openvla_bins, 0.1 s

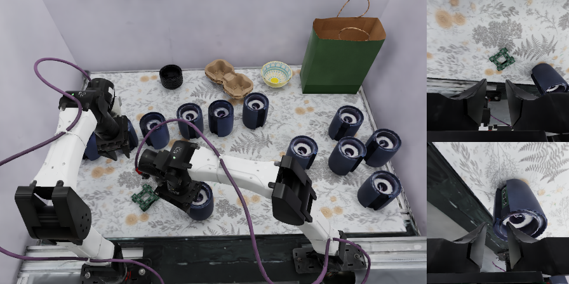R -71 176 884, -12 50 86, 47 -74 49, 33. L -265 35 894, 5 35 93, 98 -19 2, 34. Camera 952, -3 -54 -84

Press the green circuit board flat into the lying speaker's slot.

128 128 128 128 128 128 97 128 128 128 128 128 128 95
